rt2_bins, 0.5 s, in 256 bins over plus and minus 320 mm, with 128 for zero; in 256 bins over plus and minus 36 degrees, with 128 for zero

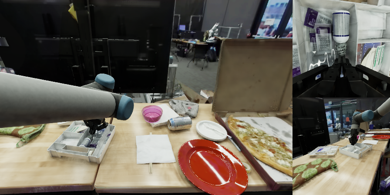R 437 180 37, -8 32 -94, -21 92 33, 1. Camera 15 -242 518, 83 29 -47, 34 -94 3

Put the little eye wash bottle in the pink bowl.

0 126 124 129 105 122 127 255
